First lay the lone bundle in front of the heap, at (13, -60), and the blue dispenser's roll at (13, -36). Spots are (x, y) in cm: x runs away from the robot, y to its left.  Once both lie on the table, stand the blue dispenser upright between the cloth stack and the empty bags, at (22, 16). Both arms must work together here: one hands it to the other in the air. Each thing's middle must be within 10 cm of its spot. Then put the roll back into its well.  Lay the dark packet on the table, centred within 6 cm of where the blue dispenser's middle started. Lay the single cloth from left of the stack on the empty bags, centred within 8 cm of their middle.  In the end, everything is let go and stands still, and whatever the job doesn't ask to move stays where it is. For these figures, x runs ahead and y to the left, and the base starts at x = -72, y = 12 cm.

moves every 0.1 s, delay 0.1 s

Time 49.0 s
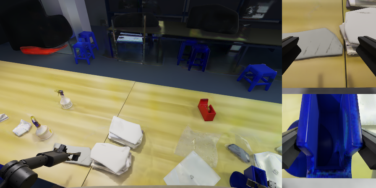C541 R656718306527581553589501454065e610637194 L400702343515581557597500474079e369639226 E500541

R501486500
R500490500e494501500
R500496500e493501501
hold
R501498501
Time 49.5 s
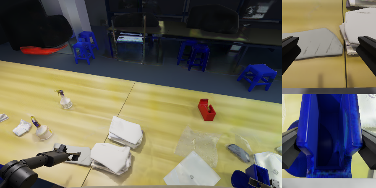C541 R656714306527581553589501454065e609637195 L400702343515581557597500474079e369639226 E500541

R501498501
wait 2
R495501504500499500490e500501502
R481505513500495502490e501503507
R461508525500489505490e502506514
R442510535500484507490e504509521
R426509542500479508490e506510528
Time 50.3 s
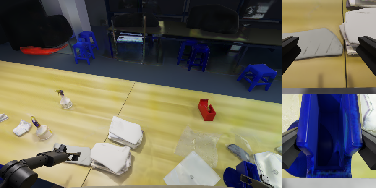C541 R641717315513582556595506468065e610639201 L400702343515581557597500474079e369639226 E500541

R412506544500473508490e507511533
R401501544501469507490e509510538
R394495538502466507490e510508542
R393489529503462505490e511506545
R396485517504460503490e512503546
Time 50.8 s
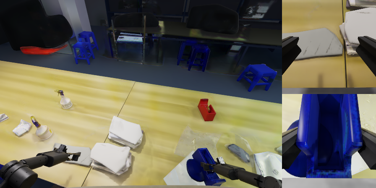C541 R587717336469580551594517530065e614644221 L400702343515581557597500474079e369639226 E500541

R403483506505460502490e512500547
R416483495506459501490e513497547
R431485485506460499490e514493546
R445488478506462498490e514490544
R461491475506464497490e514488541
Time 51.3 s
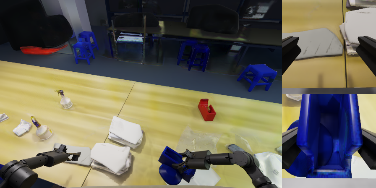C541 R544710331439576522545510589065e621642244 L400702343515581557597500474079e369639226 E500541

R476495474505468496490e513487537
R488499475504471496490e512486532
R496500478504476497490e511486527
R501500482503481497490e509488520
R503500488501486497490e505491516
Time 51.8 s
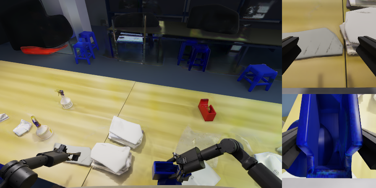C541 R538709319438579499499501600065e627636260 L400702343515581557597500474079e369639226 E500541

R502500494500493499490e503494509
R500499498e502498502
hold
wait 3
L510503499498502499500e502501505
L539512497496508497500e512506513
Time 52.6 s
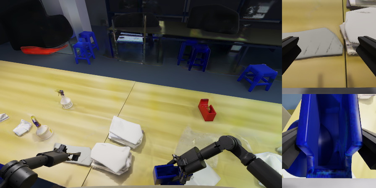C541 R539709317440580493490501599065e628634264 L402702343516581556596499473079e372640229 E500541

L577520494495515495500e525511522
L611520490494523494500e536514532
L635512484495530494500e545512541
L649498477498535494500e551508547
L649484470501539496500e555502550
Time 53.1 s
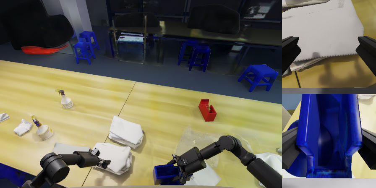C541 R538709317440580493490501599065e628634264 L455711337543583536577488437079e387644242 E500541

L637473464504540498500e556495550
L615469462507537499500e551489544
L590471465508533501500e544486537
L562476472508525502500e534486528
L534486484505514501500e519491515
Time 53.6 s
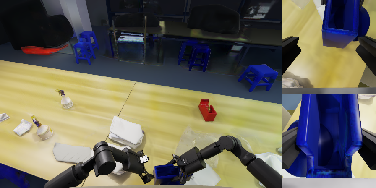C541 R539709317440580493490501599065e628634264 L520696317559580507515498401079e412641265 E500541

L512495495502505500500e507496506
L502498500
hold
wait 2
L503505500
L506510501
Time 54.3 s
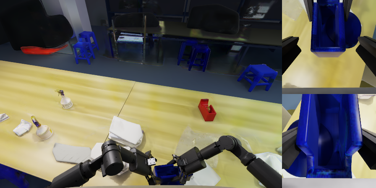C541 R538709317440580493490501599065e628634264 L522696315559581506511499401079e416639268 E500541

L508511502
L507508501
L505508501
L505511501
L505512501
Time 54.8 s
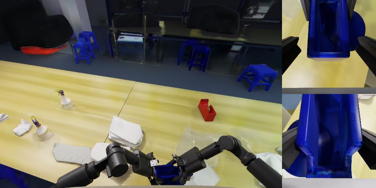C541 R538709317440580493490501599065e628634264 L526703315558581506510499401079e419639268 E500541

L506512500
L506512500e509499497
L506511501
L504511500
L503507500
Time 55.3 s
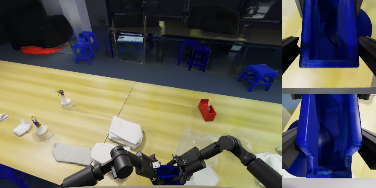C541 R538709317440580493490501599065e628634264 L529709316559581506510500401079e422638268 E500541

L502504500
hold
hold
L500500501500500500460
L501499501500500500460
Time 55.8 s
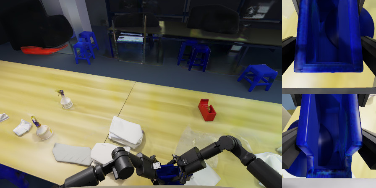C541 R538709317440580493490501599065e628634264 L529710316558581506510499401069e423638267 E500541

L500499500500500500460
L500500500500500500460
L500500500500500500460
L500499500500500500460
R500500499500500500514
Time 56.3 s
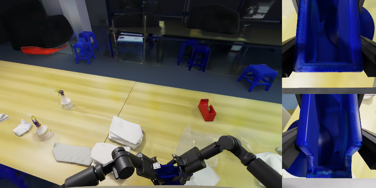C541 R538709317440580493490501599065e628634264 L529710316558581506510499401065e423638267 E500541

R500500499500500500513
R500500500500500500512
R501500500500500499507
L501499500
L501499500
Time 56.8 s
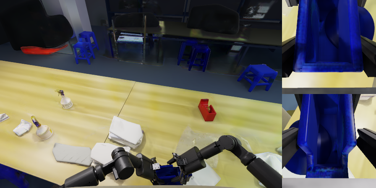C541 R538708317440580494490501600074e628634264 L528711315558582505510499401065e423638267 E500541

hold
R502495500
R503491501
R503491500
R503491500
R503492501
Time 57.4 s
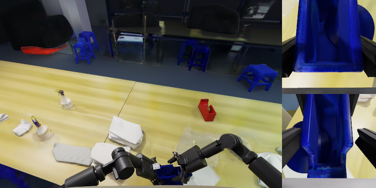C541 R539705317440580494490500599074e630633264 L528711315558581505510499401065e423638267 E500541

R503493501
R502493500
R502494500
R502495500
R502495500
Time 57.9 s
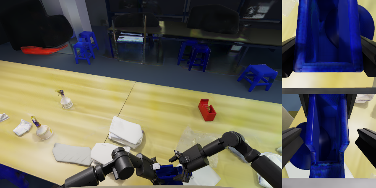C541 R540702317440580494490500599074e631633265 L528711315558581505510499401065e423638267 E500541

R501496500
R501496501
R501496500
R501496500
R501497500
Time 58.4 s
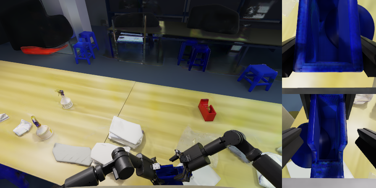C541 R540700317440580494490500599074e632632265 L529711315558581505510499401065e423638267 E500541

R501497501
R501496500
R501496500
R501496500
R502497500
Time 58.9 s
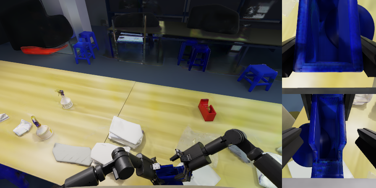C541 R541698317440580494490500599074e633632265 L529711315558581505510499401065e423638267 E500541

R502497500
R501497500
R500498500
hold
hold
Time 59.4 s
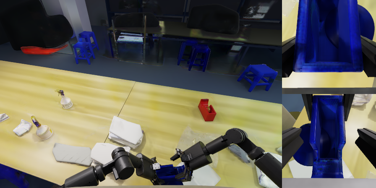C541 R541697317440580494490500599074e633631265 L529711315558581505510499401065e422639266 E500541

hold
L496503501500498500490e497501498
L484510504499493501490e489507490
L468518507499486501490e480512479
L456523506500481501490e471516469
L448524504500480501490e466515464
L447520501501481501490e466512463
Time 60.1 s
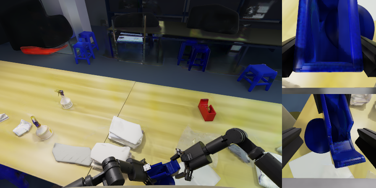C541 R541697317440580494490500600074e633631265 L511720318554582520537498407065e412644256 E500541

L452514499501483500490e469508465
L462508497501487500490e475505472
L477504498501493500490e485502483
L491502499e494500493
hold
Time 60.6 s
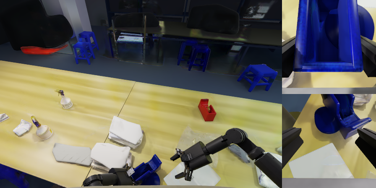C541 R541697317440580494490500600074e633631265 L494724318548582532556499417065e401647243 E500541

hold
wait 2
L500505500
L500511500
L499514499
L499514500e508501492
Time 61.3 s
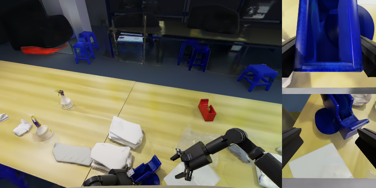C541 R541697317440580494490500600074e633631265 L494728318548582532556499417065e401647243 E500541

L500509500e509501492
L501504499
L500504500
L500502500500499500514
L500500500500499500513
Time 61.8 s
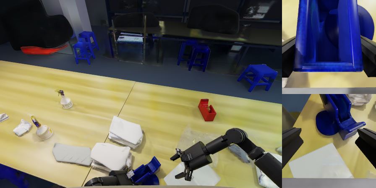C541 R541697317440580494490500600074e633631265 L494731318548582532556499417065e403647241 E500541

L500500499500500500512
L499501499500500500507
hold
hold
hold
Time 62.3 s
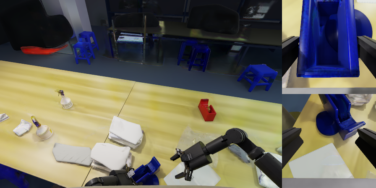C541 R541697317440580494490500600074e633631265 L495730319549581533556500417076e404647241 E500541

L500494500
L500488500
L500486500
L500486500
L500487500
L499487499
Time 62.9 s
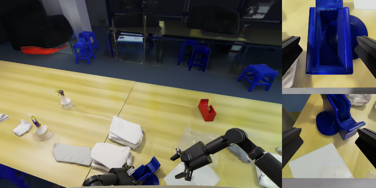C541 R541697317440580494490500600074e633631265 L495723319549581533556500417076e403647240 E500541

L499486499
L500486500e505500496
L500492500e506500495
L500498499
hold
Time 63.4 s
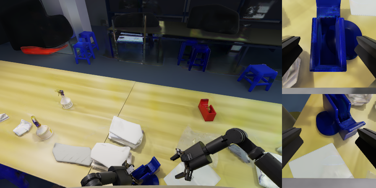C541 R541697317440580494490500600074e633631265 L496718319549581533556499417076e404648239 E500541

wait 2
L495496511501497500500e501499502
L480486542504488499500e504499504
L457471577508477498500e508499506
L431456602511467497500e511498508
L405443611514460495500e515497510
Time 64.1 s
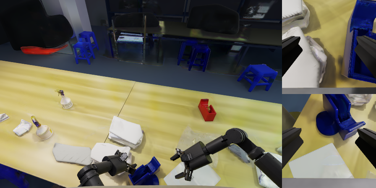C541 R541697317440580494490500600074e633631265 L481710342539577551576504435076e406647241 E500541

L381433604516456494500e517496510
L364428584517454494500e518496510
L355428559517454494500e519495510
L358435531517457494500e519495509
L373445507515463495500e517495507
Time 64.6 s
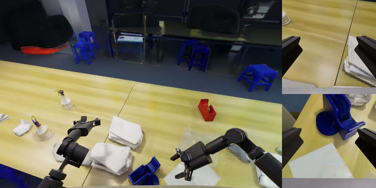C541 R541697317440580494490500600074e633631265 L412674386487553584599500516076e415645246 E500541

L394456491512469497500e516495506
L423469485510477498500e512496504
L456483488506487499500e507497501
L486493496502496500500e503499501
L498498500
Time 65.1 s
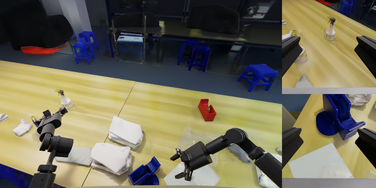C541 R541697317440580494490500600074e633631265 L369657382452540578582489556076e422643248 E500541

hold
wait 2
R500500500500501501500e500501498
R499500500498504502500e499504492
R499501499496509503500e496508486
R500502499494513504500e495511478
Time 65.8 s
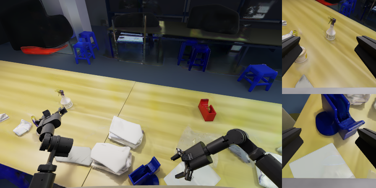C541 R541697318438578496497503600074e633633261 L369657382452540579582489556076e422643248 E500541

R503505498492517505500e494513472
R508507498490521505500e493514465
R516510496489524504500e492514459
R525515494487527504500e492512453
R535520490486529503500e492509449
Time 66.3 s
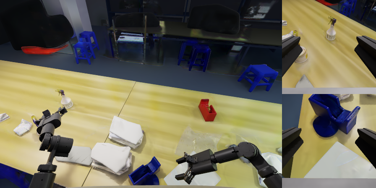C541 R548701316432573508536524590074e629639242 L369657382452539579582489556076e422643248 E500541

R546524486485531501500e492506445
R556526479485531499500e492501444
R565528471485531497500e493497443
R572528463485531495500e493492442
R577525455486530494500e494487444
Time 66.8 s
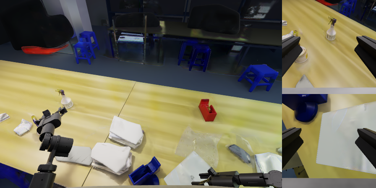C541 R580715304445580524579542544074e625639214 L369657382452539579582489556076e422643248 E500541

R580521448487529492500e495483446
R580516444487527490500e496480450
R575510443488523490500e497479457
R568504446490520490500e498478462
R559499451492517491500e498479467
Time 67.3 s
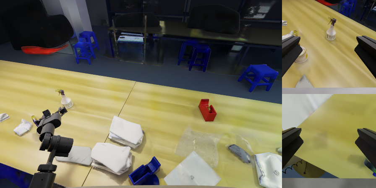C541 R617722280469592526594533496074e623632192 L369657382452539579582489556076e422643248 E500541

R548496459494513492500e498482475
R536495470496509494500e499486482
R521497482498505497500e500491490
R509499492e500496496
R502499498
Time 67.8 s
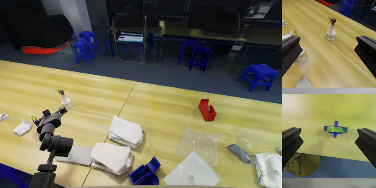C541 R636721264484596522595521477074e623624181 L369657382452539579582489556076e422643248 E500541

hold
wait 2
R501506501
R500512502500501499500
R500513502
R500513502
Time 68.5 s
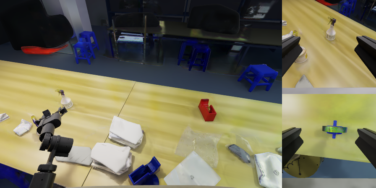C541 R636724264485596523595521475074e622625182 L369657382452539579582489556076e422643248 E500541

R500513502500501500500
R500513502500502500500e491508507
R500513502e491508507
R500510503
R500510501
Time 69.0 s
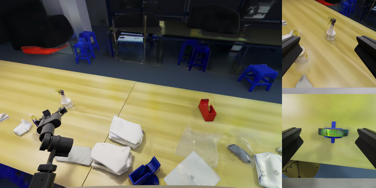C541 R636731265485596523594521473074e618629185 L369657382452539579582489556076e422643248 E500541

R501513500
R501513500
R500513501
R500513501
R500513500
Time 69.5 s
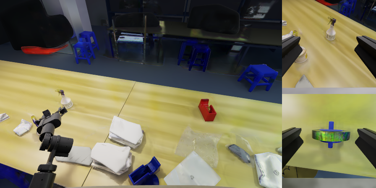C541 R636739265485596523594521473074e617631187 L369657382452539579582489556076e422643248 E500541

R500507500
R501503500
R501504500
R500502500
hold
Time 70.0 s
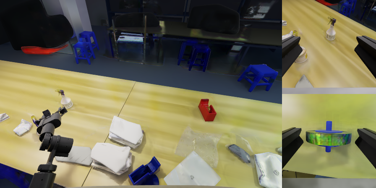C541 R636742265485596523594521473074e617632189 L369657382452539579582489556076e422643248 E500541

R500500500500501500473
R501500500500501500473
R501500499500500500479
R500499500500500500491
R500500500500500500491
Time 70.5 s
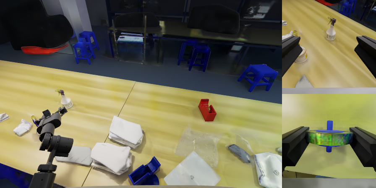C541 R636742265485596523594521473057e617632188 L369657382452539579582489556076e422643248 E500541

R500500500500500500491
R500493500
R500488500
R500486500
R500486499
R500486499
R500486500
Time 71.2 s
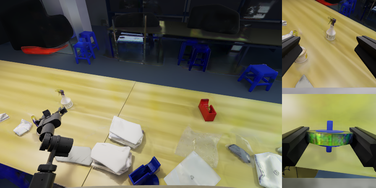C541 R637736265486596523594521473057e617630186 L369657382452539579582489556076e422643248 E500541

R500487500
R500487499
R500491499
R500497500
hold
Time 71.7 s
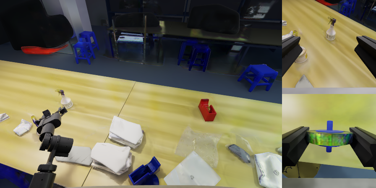C541 R637730265486596523594521473057e618629185 L369657382452539579582489556076e422643248 E500541

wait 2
R497501502e500501502
R487504507500500502490e498504505
R473508514500499504490e495508511
R460511522500499506490e493512516
R446512529501498508490e492515521
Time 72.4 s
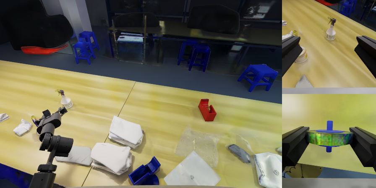C541 R628732270481596523593524474057e617631188 L369657382452539579582489556076e422643248 E500541

R436510535501496509490e490516526
R426507539501495510490e489518531
R418503544502493510490e488518535
R413497545502491509490e487517539
R408490546503489508490e487515543
